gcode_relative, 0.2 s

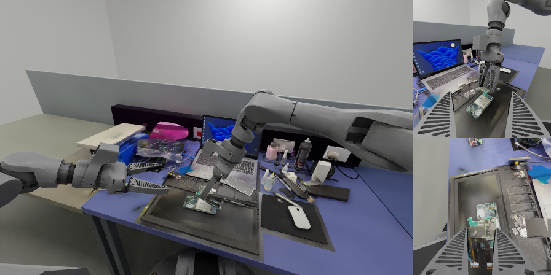R 251 14 101, -3 38 -92, 92 -34 -18, 57. L 201 169 206, 40 -85 -34, -91 -42 1, 119. Base. Camera -238 27 594, 89 0 -46, 2 -100 5

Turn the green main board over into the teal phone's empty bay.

T1 G91 G1 X-9.0 Y-3.3 Z8.6 A5.7 B2.8 C-5.4 S53.1
T2 G91 G1 X-0.4 Y0.6 Z-1.1 A0.3 B0.0 C-0.1 S118.6
